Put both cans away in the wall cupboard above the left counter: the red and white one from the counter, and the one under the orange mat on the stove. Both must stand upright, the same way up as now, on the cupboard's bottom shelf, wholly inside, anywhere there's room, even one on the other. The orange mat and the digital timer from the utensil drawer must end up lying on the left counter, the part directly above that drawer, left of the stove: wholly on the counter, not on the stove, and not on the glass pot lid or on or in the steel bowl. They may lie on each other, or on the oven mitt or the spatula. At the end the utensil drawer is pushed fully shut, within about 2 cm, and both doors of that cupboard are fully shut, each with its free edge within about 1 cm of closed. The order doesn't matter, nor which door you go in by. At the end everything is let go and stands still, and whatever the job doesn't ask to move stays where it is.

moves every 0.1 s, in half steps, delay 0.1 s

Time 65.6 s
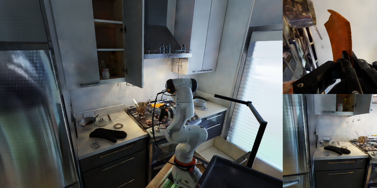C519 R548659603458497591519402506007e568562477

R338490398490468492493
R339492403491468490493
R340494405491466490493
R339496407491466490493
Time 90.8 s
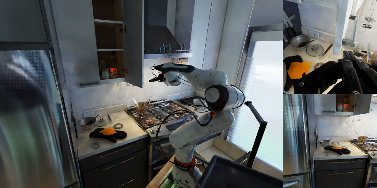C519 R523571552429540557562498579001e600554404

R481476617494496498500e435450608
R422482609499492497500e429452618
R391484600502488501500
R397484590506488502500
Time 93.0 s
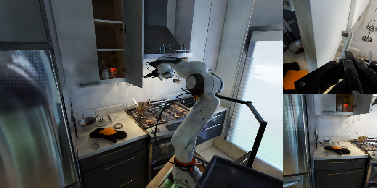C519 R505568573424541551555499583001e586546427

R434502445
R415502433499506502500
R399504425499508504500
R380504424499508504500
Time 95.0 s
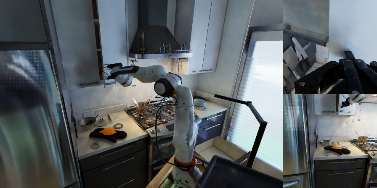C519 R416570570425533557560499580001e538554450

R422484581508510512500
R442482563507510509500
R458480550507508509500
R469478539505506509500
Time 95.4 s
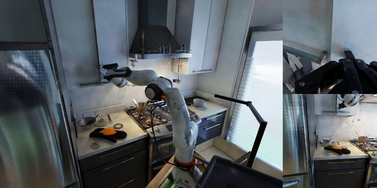C519 R406570579425529560562498578001e528562457

R478480532503506508500
R484482530501504507500
R488486530500504504500
R492488525
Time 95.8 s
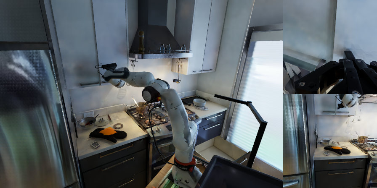C519 R403569582425527561563498578001e524566460

R497490518
R500490515
R502490512
R503492510
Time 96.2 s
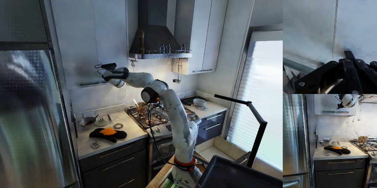C519 R403569583425527561563498578001e523568461

R503492510
R503494510
R501498507
R501498507
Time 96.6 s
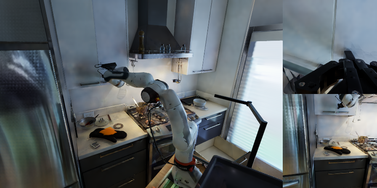C519 R403568583426527561563499577001e523568461

R501498507
R501498507
R501498507
R501498507
R501498507
R501498507
R501498507
R501498507
R517498494
R534498479
R557498460498502499500
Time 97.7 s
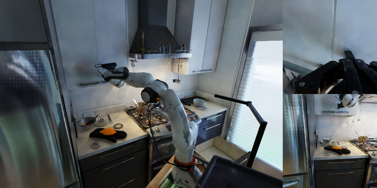C519 R403568584426527561563499577001e524567461

R580500440497502497500
R592500416496500494500
R598502401493498491500
R592506401493498491540
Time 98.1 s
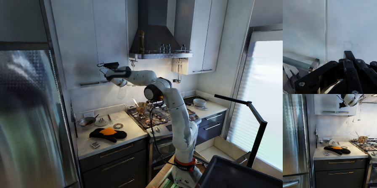C519 R412566580427528562565500576001e530561456

R585512407496498490540
R565518429497498492540
R547522448496500494540
R532522463498500495540
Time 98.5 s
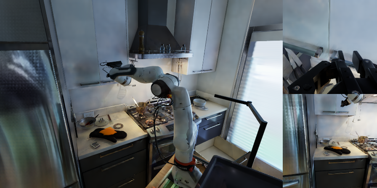C519 R419566572427532561564500577030e538554450

R523518470499500497540
R517514474498500499540
R514510476500500500540
R513506477500500500531
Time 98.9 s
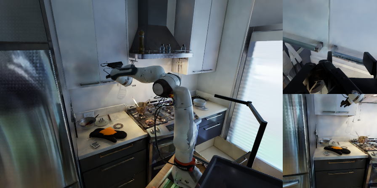C519 R421567570427533561564499577066e541553448

R511508483500500500522
R508510490500500500513
R505508498501500498505
R499506502
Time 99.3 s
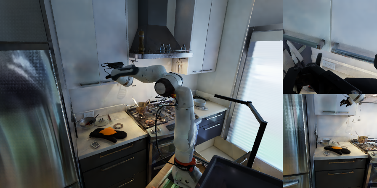C519 R423568568428533561564500577088e543551447

R497502503
R497498503
R497498503
R497498503
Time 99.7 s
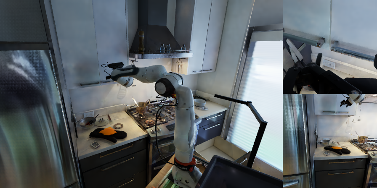C519 R423568568428533560564499577088e543551447

R497498503
R497498503
R497498503
R497498503
R497498503
R497498503
R497498503
R497498503
R497498503
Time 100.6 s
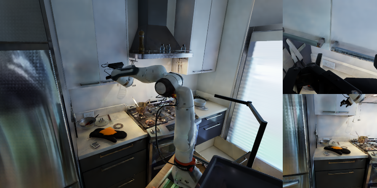C519 R423568568428533560564499577088e543551447

R497500503
R497502503
R497502503
hold
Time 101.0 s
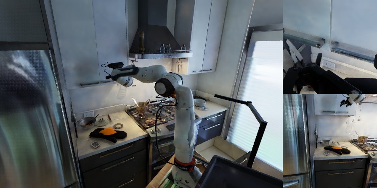C519 R422568568428533561564499577088e542551447

hold
hold
hold
hold
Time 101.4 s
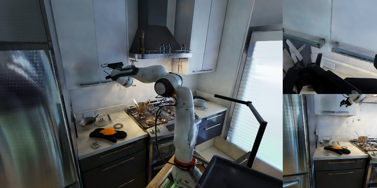C519 R422568568428533561564499577088e542552447

done
